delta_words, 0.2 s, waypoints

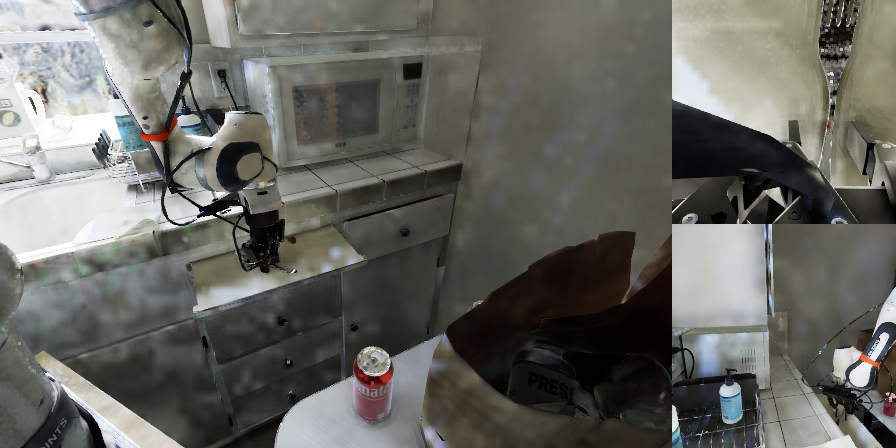R -174 465 636, 1 100 -2, 39 1 92, 40. Camera 576, -2 50 87, 100 3 0

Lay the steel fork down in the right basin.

R left 3 down 1 away 2 tipaway 1 tipleft 1 close 40
